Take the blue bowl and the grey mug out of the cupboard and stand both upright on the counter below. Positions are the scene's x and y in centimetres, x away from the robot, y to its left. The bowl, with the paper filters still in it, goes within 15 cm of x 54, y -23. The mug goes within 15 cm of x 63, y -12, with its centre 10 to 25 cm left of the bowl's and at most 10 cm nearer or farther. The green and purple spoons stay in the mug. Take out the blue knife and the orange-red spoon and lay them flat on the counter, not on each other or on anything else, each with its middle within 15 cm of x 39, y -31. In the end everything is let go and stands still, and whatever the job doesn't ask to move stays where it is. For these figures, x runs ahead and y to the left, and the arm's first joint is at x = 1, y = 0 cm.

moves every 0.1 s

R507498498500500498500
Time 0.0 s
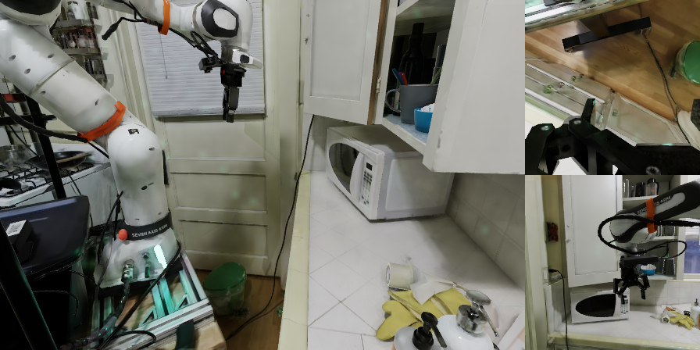C522 R471537460484598487473508596088e392461391

R515495497501501496500
R536489492502502491500
R557482488503503487500
R574475483504504483493
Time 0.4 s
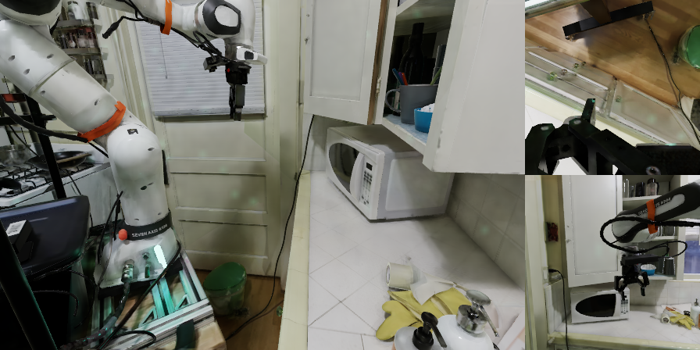C522 R480535458492599490476508597088e392461392

R584470481504504481493
R588469481504504480491
R590469482504504479500
R590470482503504480494
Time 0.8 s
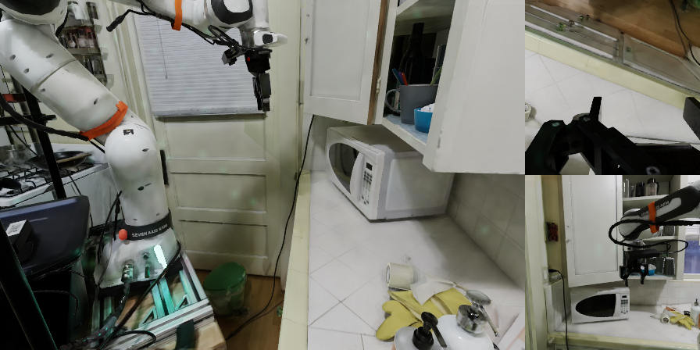C522 R504527453512599495483507598078e394460394

R590470482503504480500
R590470482503504480494
R591469481503504480500
R591469481503504480494
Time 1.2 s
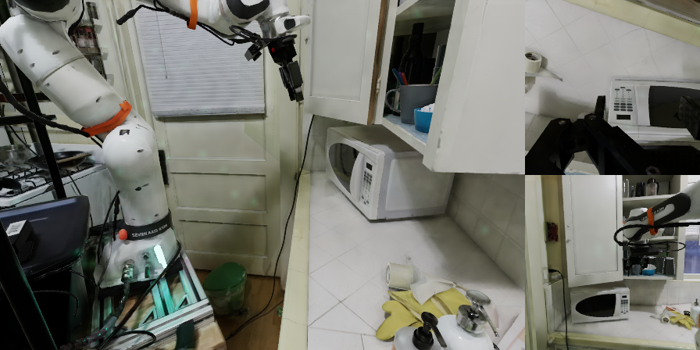C522 R529518448532595498490505599071e399458398

R592469481503504480500
R592469481503504479494
R592469481503504479500
R589471482503504480493
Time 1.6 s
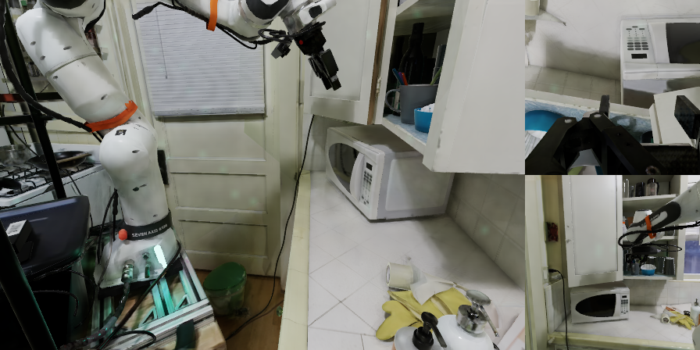C522 R555510442552586501495502600064e408456401

R586472483503505481500
R568477487502504486500
R552482491501504489500
R534486495500502493500
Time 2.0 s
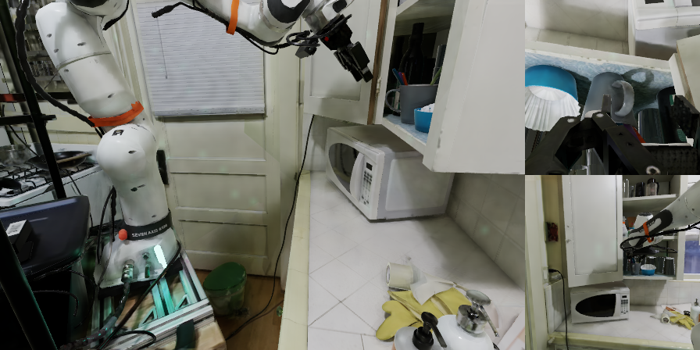C522 R573505439563578501498500600061e418455404

R523488497500502495500
R514490497500501497500
R510492497500501497500
R508493496
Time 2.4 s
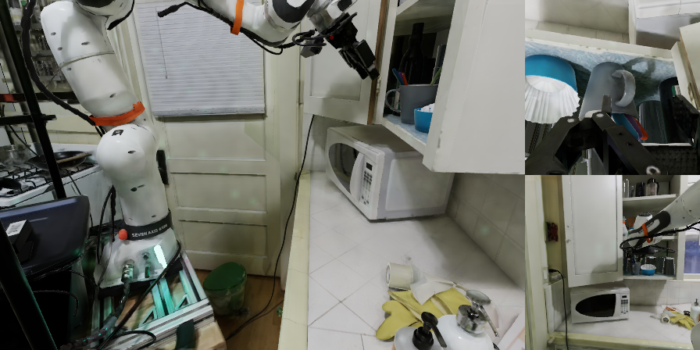C522 R576504439564576501498500600061e420455404

R507494497
R507495496
R507495497
R506496497
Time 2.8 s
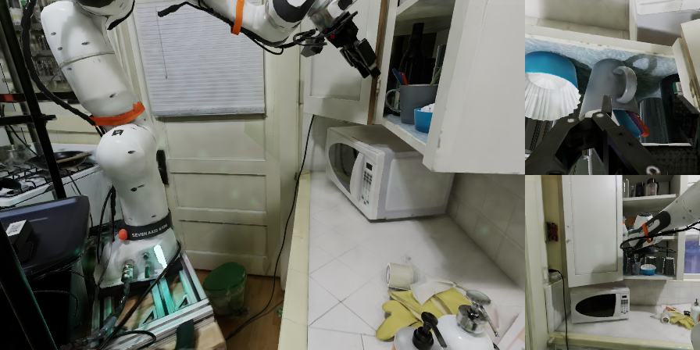C522 R576503438565576501499500600061e421455404

R505497498
R503499499
hold
hold
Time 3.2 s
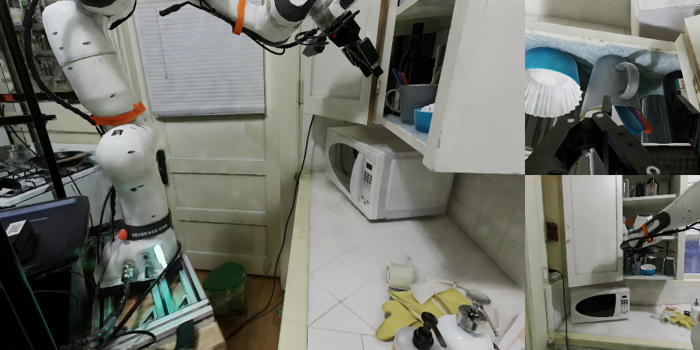C522 R578503438566575501499500600061e422455405

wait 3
R504509500500500502500
R508519500500501504500
R515529500500501506500
R520536501500501507500
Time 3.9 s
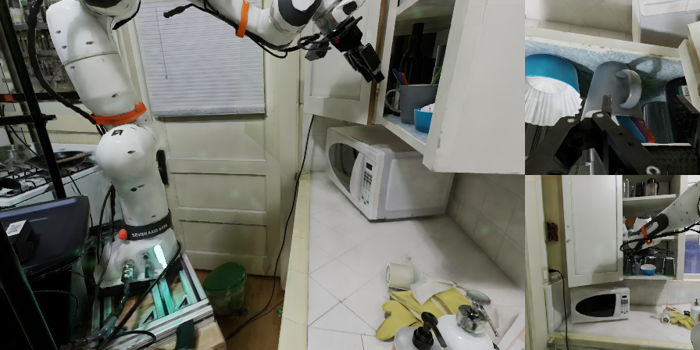C522 R579508438564577500500500600061e425455405

R523533500500500506495
R525527500500500504495
R525520499501500502493
R524515497
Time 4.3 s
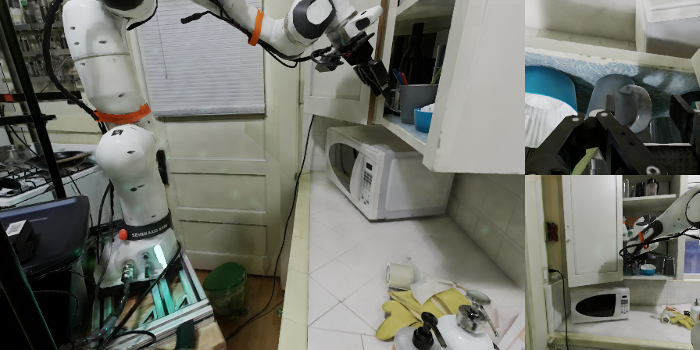C522 R586516437561579499501501600054e433456407

R521511492501499501489
R518509488501499501492
R515507486501498501488
R512506487501498501494
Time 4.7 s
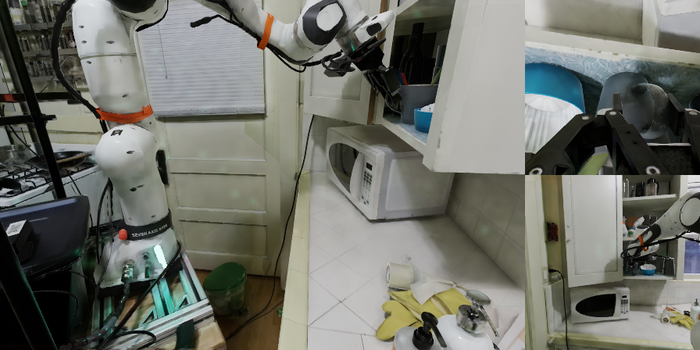C522 R591519433561580498502501600041e438457407

R508504492501498501495
R504502497
R502501501
R500500503
